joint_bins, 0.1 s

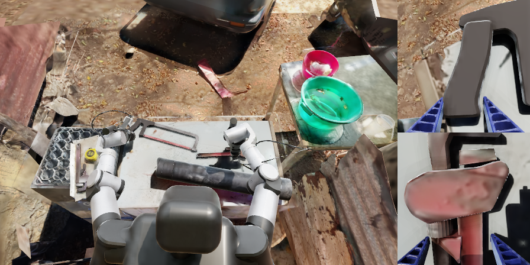R joints -69 -35 54 -46 -63 76 22, 500 -242 19, 7 -14 -99, -100 -6 -7, 68. L joints -56 39 -26 -27 63 37 127, 613 398 18, 62 -2 -78, -31 -92 -23, 45. Camera 23 -49 1208, 45 1 -89, 3 -100 0

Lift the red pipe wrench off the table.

128 128 128 128 128 128 128 172 128 128 128 128 128 128 128 61
